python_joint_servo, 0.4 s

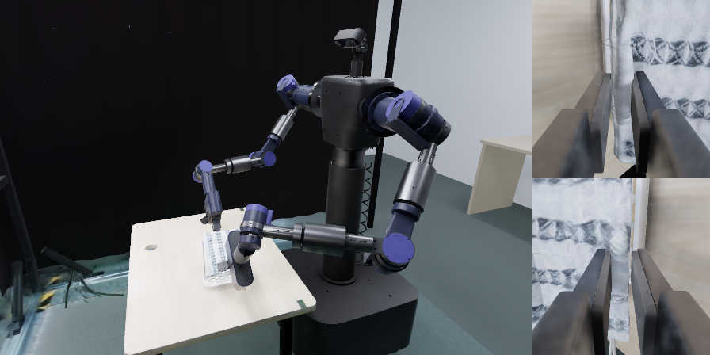R joints 139 -101 -78 -44 28 80 11, 549 77 121, 0 69 -72, 1 -72 -69, 10. L joints 53 57 -56 -73 -84 70 -26, 548 275 115, 0 -68 -73, 0 -73 68, 10. Camera 746 1147 763, -32 -88 -34, -94 34 0
right.servo_j([2.420, -1.764, -1.356, -0.767, 0.488, 1.402, 0.197])
right.gripper.move(0.010)
left.servo_j([0.925, 0.988, -0.985, -1.276, -1.464, 1.230, -0.447])
left.gripper.move(0.010)

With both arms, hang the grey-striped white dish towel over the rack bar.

right.servo_j([2.416, -1.746, -1.393, -0.750, 0.545, 1.375, 0.196])
right.gripper.move(0.000)
left.servo_j([0.933, 1.000, -0.998, -1.248, -1.487, 1.224, -0.414])
left.gripper.move(0.000)
